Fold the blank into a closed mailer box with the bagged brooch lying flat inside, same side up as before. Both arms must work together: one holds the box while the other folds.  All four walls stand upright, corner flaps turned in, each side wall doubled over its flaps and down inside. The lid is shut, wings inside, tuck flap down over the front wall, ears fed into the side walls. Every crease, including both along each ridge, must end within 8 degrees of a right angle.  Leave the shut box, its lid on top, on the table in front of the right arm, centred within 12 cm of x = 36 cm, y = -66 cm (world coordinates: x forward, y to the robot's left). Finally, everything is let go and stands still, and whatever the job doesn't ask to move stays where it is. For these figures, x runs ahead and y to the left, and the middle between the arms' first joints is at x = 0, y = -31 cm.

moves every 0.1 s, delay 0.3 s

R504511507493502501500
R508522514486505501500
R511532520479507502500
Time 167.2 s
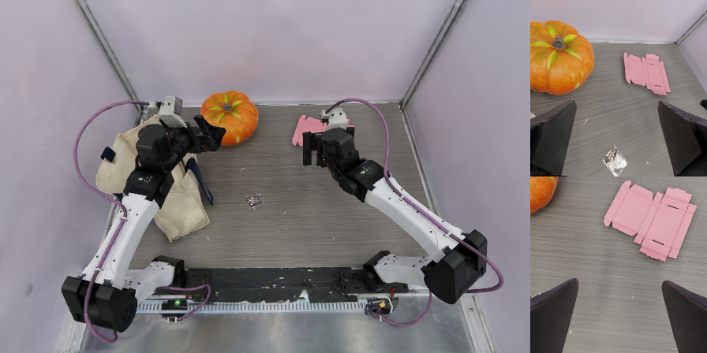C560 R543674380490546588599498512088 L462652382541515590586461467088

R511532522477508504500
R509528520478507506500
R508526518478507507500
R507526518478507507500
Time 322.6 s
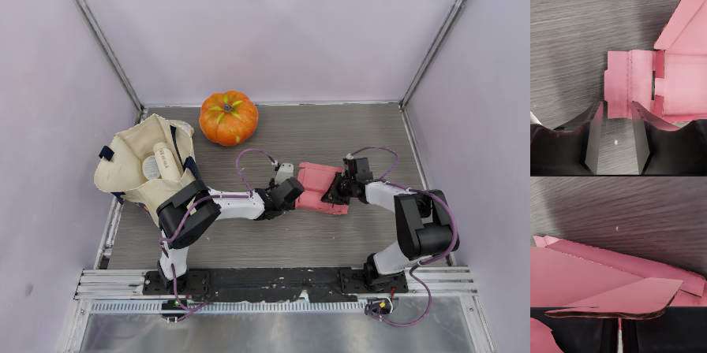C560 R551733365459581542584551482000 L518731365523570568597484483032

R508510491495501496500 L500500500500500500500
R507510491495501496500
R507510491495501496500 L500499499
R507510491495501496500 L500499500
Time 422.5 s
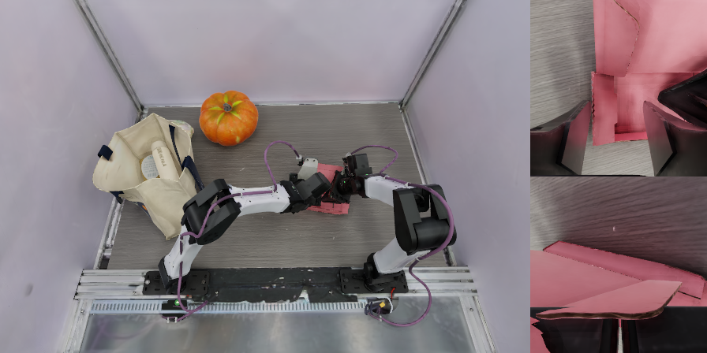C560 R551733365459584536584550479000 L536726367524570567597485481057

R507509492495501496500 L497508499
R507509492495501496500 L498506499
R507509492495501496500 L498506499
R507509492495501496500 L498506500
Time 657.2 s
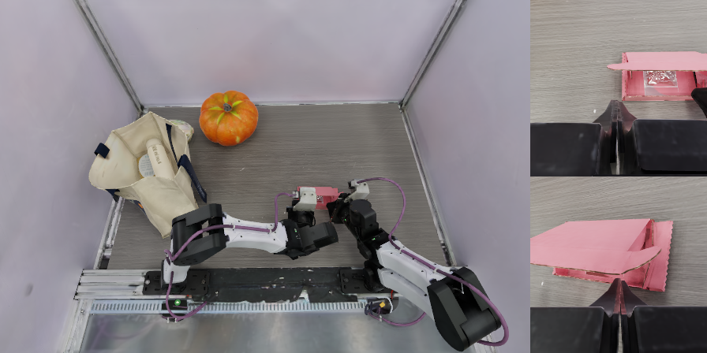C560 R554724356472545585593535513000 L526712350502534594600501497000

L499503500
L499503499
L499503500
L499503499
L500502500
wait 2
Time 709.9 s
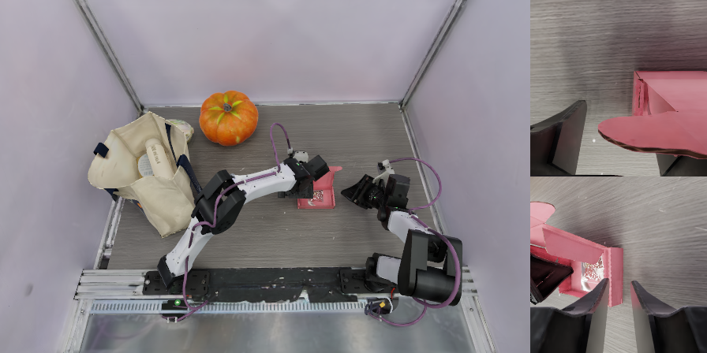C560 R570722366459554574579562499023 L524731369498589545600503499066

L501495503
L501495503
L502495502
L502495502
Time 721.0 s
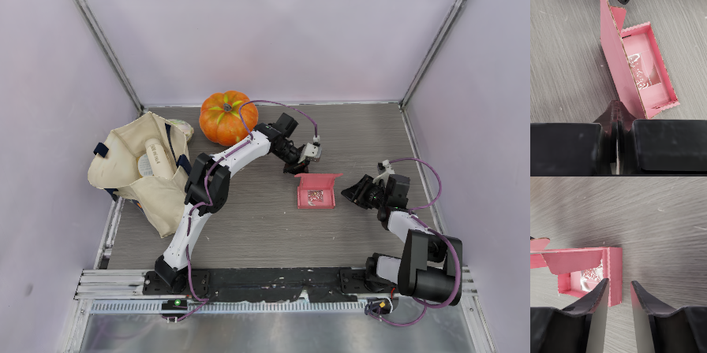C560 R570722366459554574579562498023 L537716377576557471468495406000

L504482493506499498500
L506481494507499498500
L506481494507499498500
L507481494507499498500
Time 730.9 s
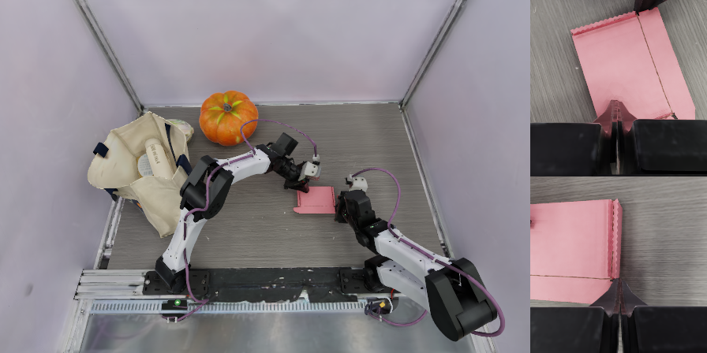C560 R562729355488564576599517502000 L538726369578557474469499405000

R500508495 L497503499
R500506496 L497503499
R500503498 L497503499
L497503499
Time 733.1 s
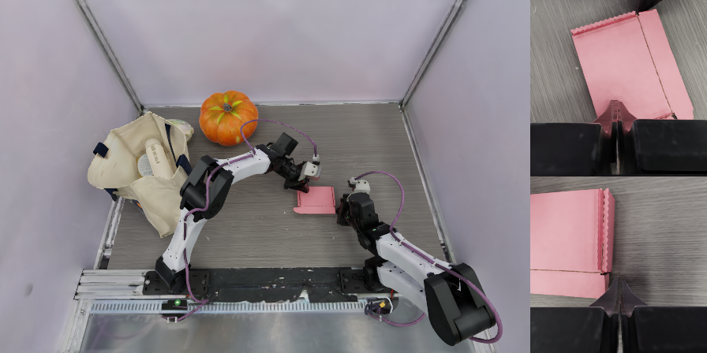C560 R564731354487564575598518502000 L538726369578557474469499405000

L497503499
R501490499504501499500 L497503499
R502480498508502498500 L497503499
R497473497513503495500 L497503499
R493472495516504492500 L497503499
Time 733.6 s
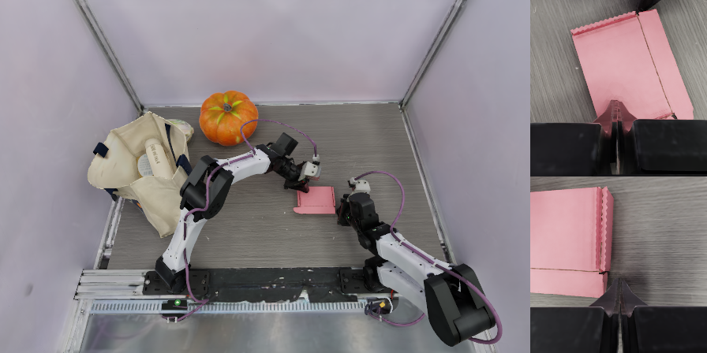C560 R564731353487564575598517503000 L538726369578557474469499405000

R481485495514505489500 L497503499
R476495496511508488500 L498503499
R480498501510510490500 L497503499
R477491507513512492500 L497503499
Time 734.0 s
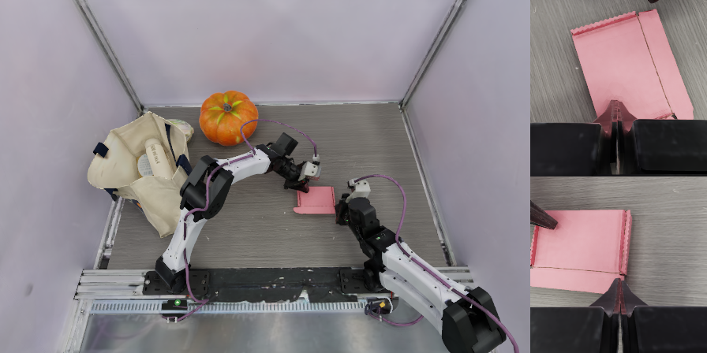C560 R559722353484552584598515509000 L538726369578557474469499405000

R469476514519513497500 L497503500
R464468517521511501500 L497503499
R456468518518511501500 L497503499
R460474516514512500500 L497503499
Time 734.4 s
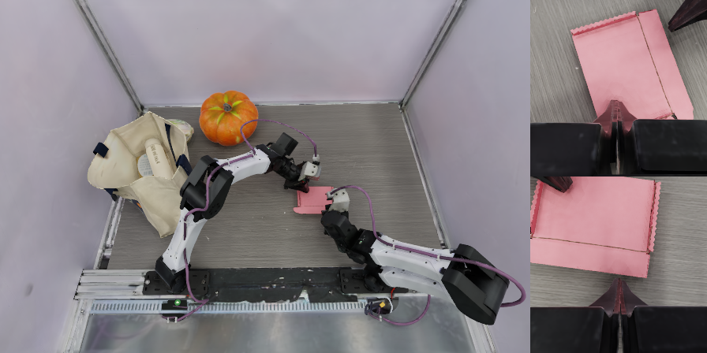C560 R552729348492554584599495512000 L538726369578557474469499405000

R467475514511511501500 L497503499
R471481510509509499500 L498503499
R481488507507509497500 L497503499
R481491505506508495500 L497503499
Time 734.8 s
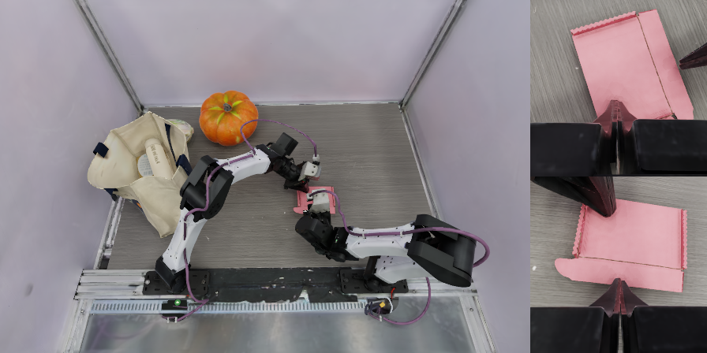C560 R539725350498544590599488509000 L538726369578557474469499405000

R482492504505507495500 L497503500
R488491503505506496500 L497503499
R492492503505505497500 L497503499
R494494503505505497500 L497503499
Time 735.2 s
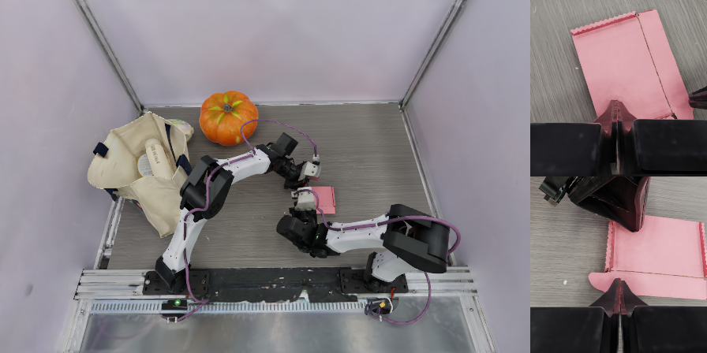C560 R531723352502542591599484505000 L538726369578557474469499405000

R493494503505505497500 L497503499
R491494503505505498500 L497503499
R490493503505504498500 L497503499
R491494503505504498500 L497503499
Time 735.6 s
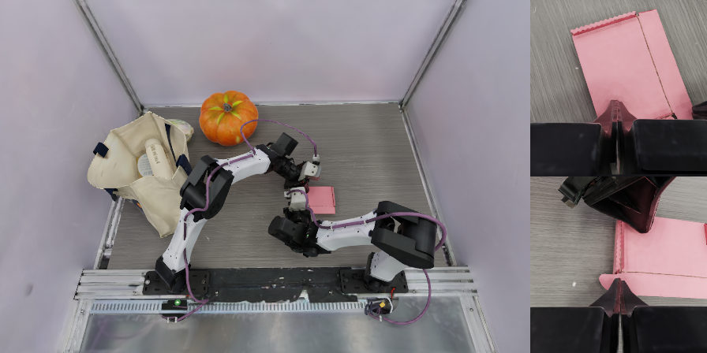C560 R529724352506541591598481503000 L538726369578557474469499405000

R494493503505504498500 L497503499
R496492503505504499500 L497503499
R498491503505503500500 L497503499
R498490503505503500500 L497503499
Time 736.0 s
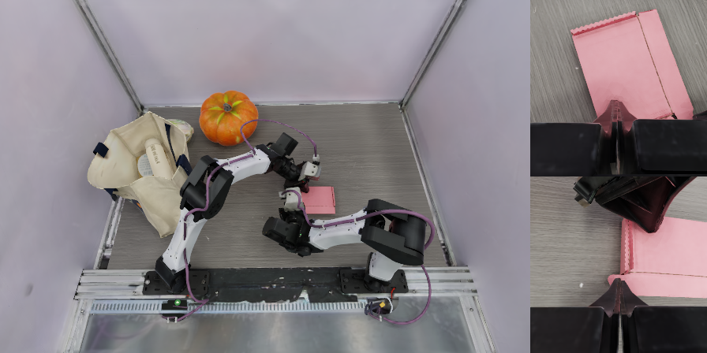C560 R526725352508542591598479501000 L538726369578557474469499405000

R497490503505503500500 L497503499
R497490503505503500500 L497503499
R498491503505502500500 L497503499
R500495502504502500500 L497503499
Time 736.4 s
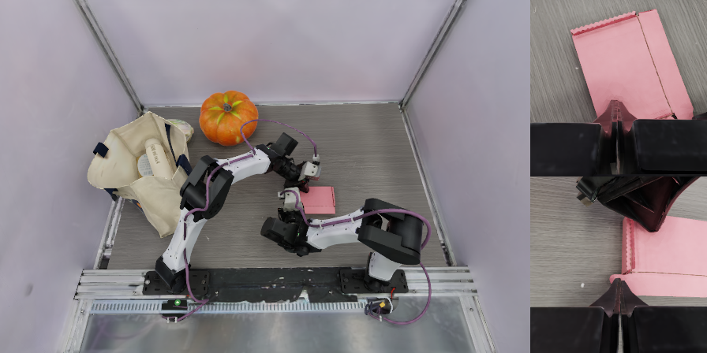C560 R526725352509542591598478501000 L538726369578557474469499405000

R502498501 L498503499
L498503499
L497503499
L497503500
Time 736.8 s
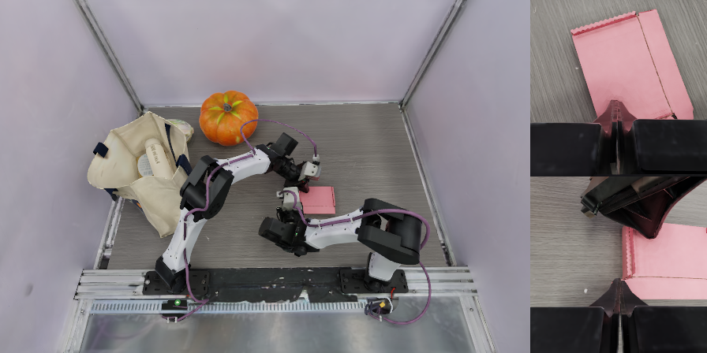C560 R525723353510538592598479498000 L538726369578557474469499405000

L497503500
R499504500 L497503499
R499506500 L498503499
R499508501 L498503499
R499509502 L497503499
R498509502 L497503500
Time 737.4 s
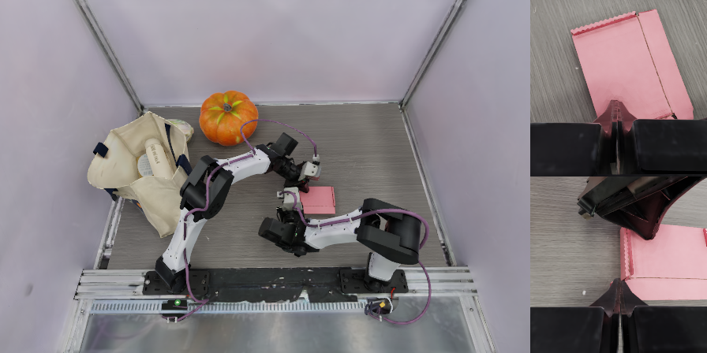C560 R525723353511537592597478497000 L538726369578557474469499405000

R499509501 L497503500
R500510501 L498503499
R501509500 L498503499
R502509500 L498502499
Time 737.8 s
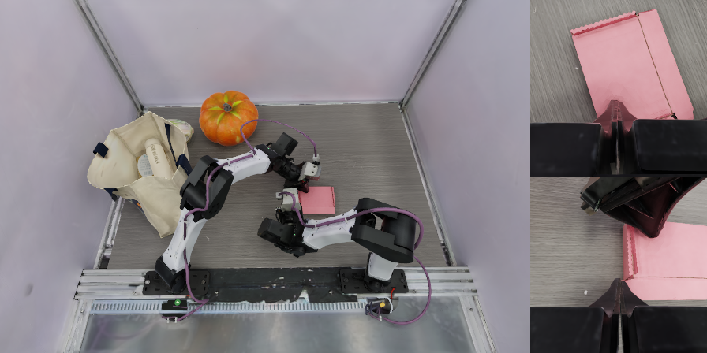C560 R524725354511537592598478497000 L538726369578557474468499405000

R502509500 L498502500
R504510500 L498502500
R505513500 L498502500
R506511499 L498502500
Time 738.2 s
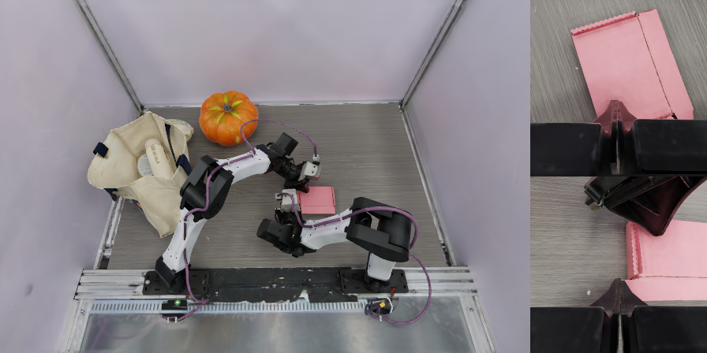C560 R524726354511537592598479497000 L538726369578557474468499405000

R506511499 L498502500
R507510500 L498502500
R508510500 L498502500
R509510500 L498502500
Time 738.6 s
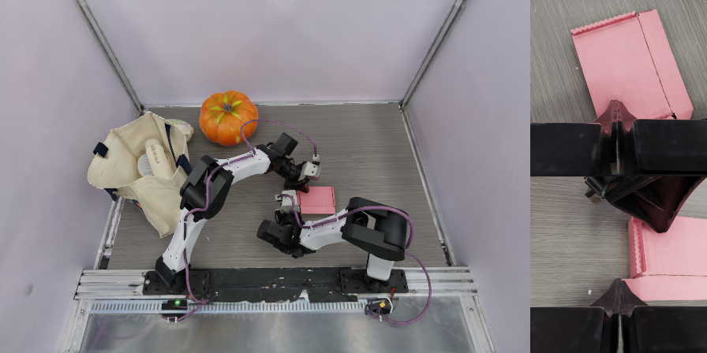C560 R524728354511537592598479497000 L538726369578557474468499405000

R508508500 L498502500
R507506500 L499502500
R507506500 L499502500
R508506500 L499502500
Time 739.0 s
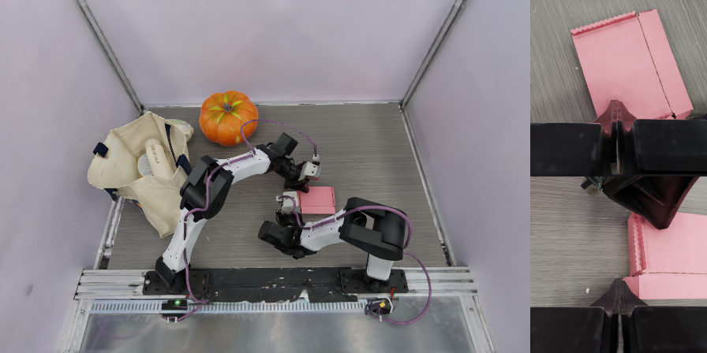C560 R524730354511536593598480497000 L538726369578557474468499405000

R508506500 L498502500
R506505500 L498502500
R503503500 L498502500
R503503500 L499502500
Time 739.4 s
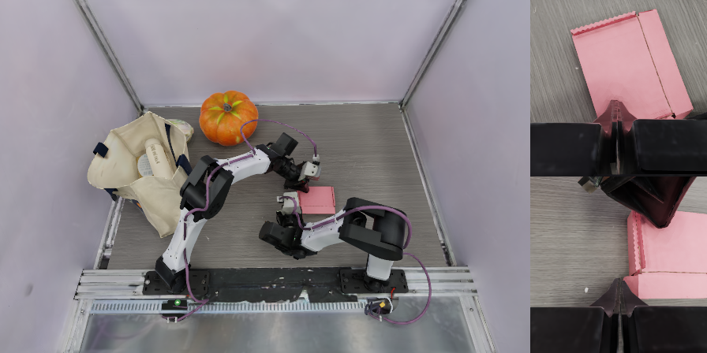C560 R525730354510536593598480497000 L538726369578557474468499405000

R503503500 L498502500
R502502500 L499502500
L498502500
L498502500
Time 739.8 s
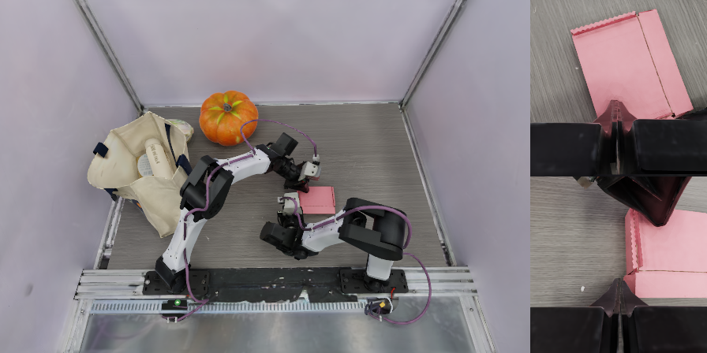C560 R526731353511536593598479497000 L538726369578557474468499405000

L498502500
L498502500
L499502500
R500501500 L499502500
R501500500 L498502500
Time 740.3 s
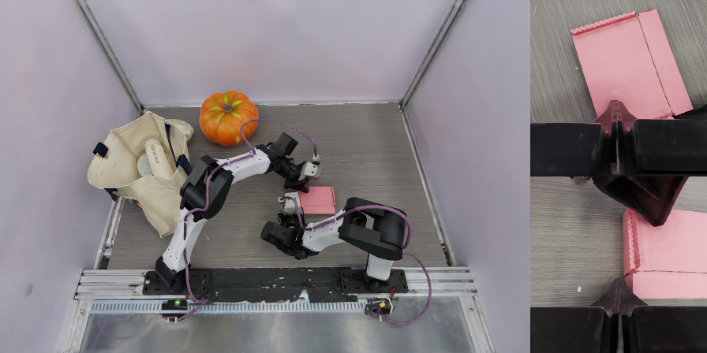C560 R526731354511536593598478497000 L538726369578557474468499405000

R502500500 L498502500
L498502500
L499502500
L499502500
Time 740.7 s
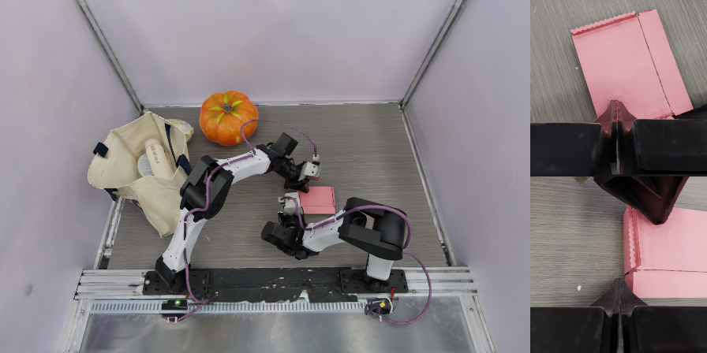C560 R527731353511537592598478498000 L538726369578557474468499405000

L498502500
L498502500
L498502500
L499502500
L498502500
L498502500
L498502500
L498502500
L499502500
L499502500
L499502500
L498502500
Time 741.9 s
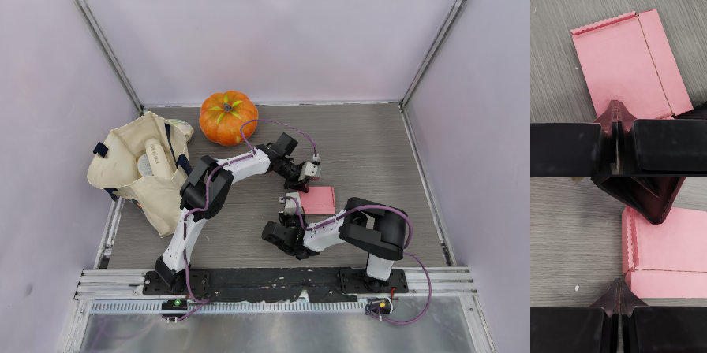C560 R527731354511537592598478498000 L538726369578557474468499405000

R497499499 L498502500
R494499499 L498502500
R492498498 L498502500
R490497498 L498502500
R489497499 L498502500
R490498499 L498502500
R494500499 L499502500
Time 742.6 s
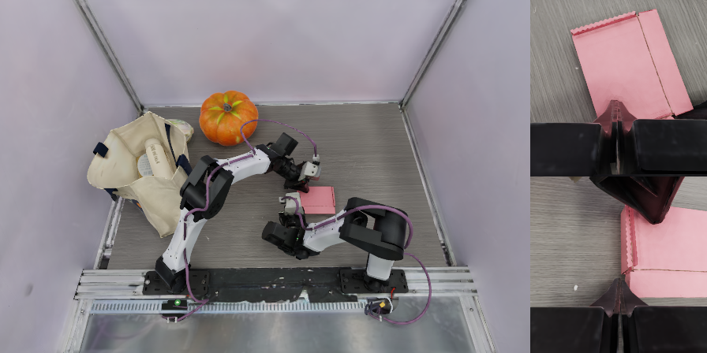C560 R527731353511537592597478497000 L538726369578557474468499405000

R495500499 L499502500
R495500499 L499502500
R495500499 L498502500
R497501500 L498502500
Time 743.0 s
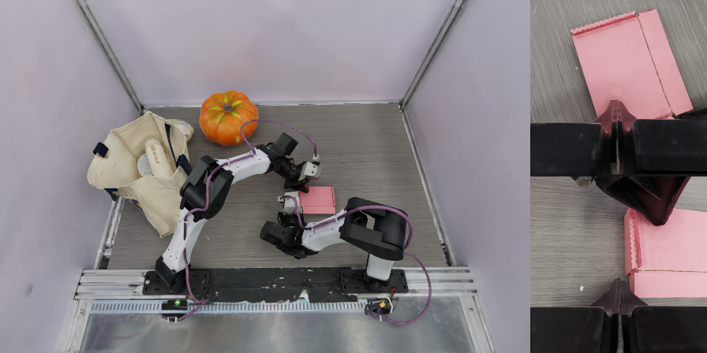C560 R526730353511538592598479497000 L538726369578557474468499405000

L498502500
L498502500
L498502500
R501498501 L498502500
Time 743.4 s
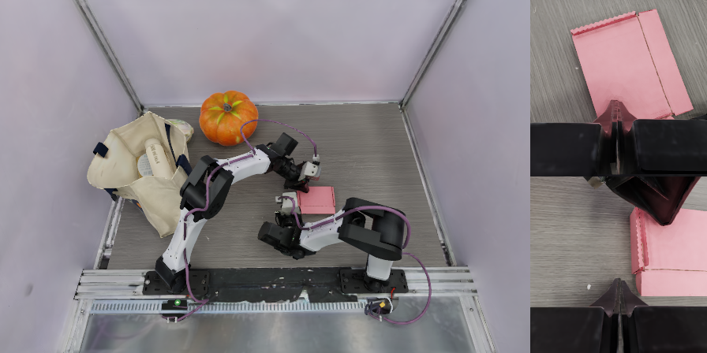C560 R524731353510538592598479498000 L538726369578557474468499405000

L499502500
L499502500
L498502500
L498502500
L498502500
L499502500
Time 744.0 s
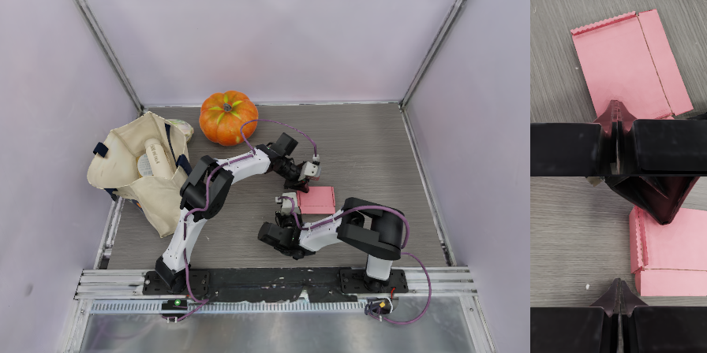C560 R524731353511537592598478497000 L538726369578557474468499405000

R499490499 L498502500
R498481498 L498502500
R504475497499499504500 L498502500
R511470497498498509500 L499502500
R523478498498497513500 L499502500
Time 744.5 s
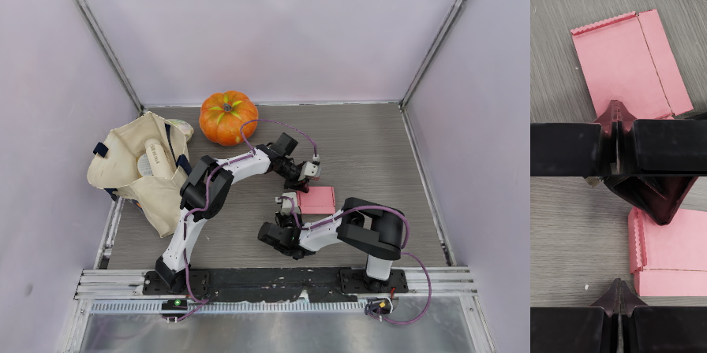C560 R525730353511537592597477497000 L538726369578557474468499405000

R534493497496496512500 L499502500
R536506498494494511500 L498502500
R528509499494493511500 L498502500
R514506499495492510500 L498502500
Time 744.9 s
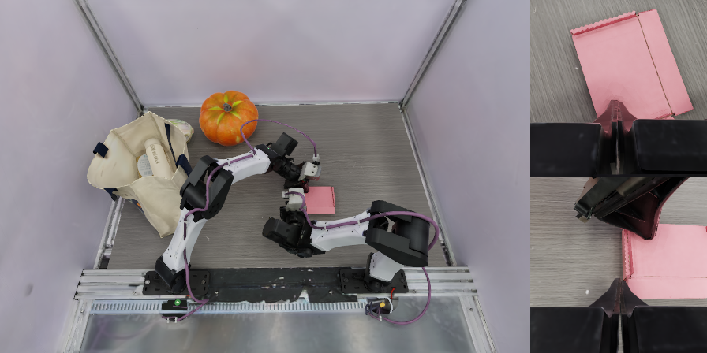C560 R530720353507536593599489497000 L538726369578557474468499405000

R505506499497493508500 L498502500
R500509499497493505500 L498502500
R503513498497494503500 L498502500
R505513498498495502500 L499502500
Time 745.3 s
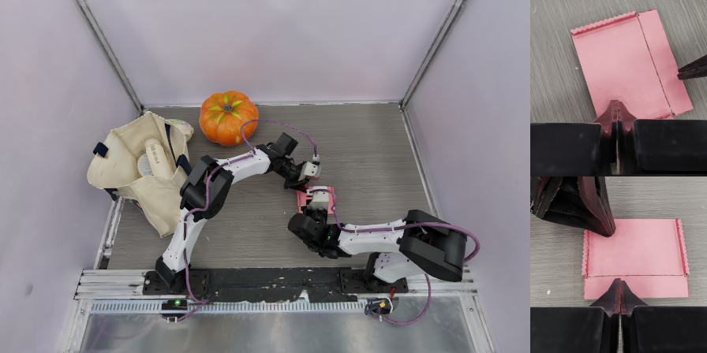C560 R540721353504539592600497497000 L538726369578557474468499405000

R503509498498496503500 L499502500
R499507499499496503500 L499502500
R497506499499496503500 L498502500
R497507499498496503500 L498502500
